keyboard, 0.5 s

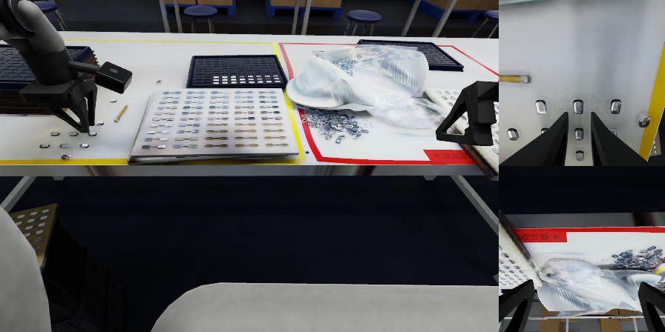R 305 195 258, -2 83 56, -100 -3 0, 89. L -296 275 373, 1 100 0, 0 0 -100, 19. Base. Camera 302, 2 71 70, 100 -2 0

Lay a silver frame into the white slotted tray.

R> x1 L> a1 f9
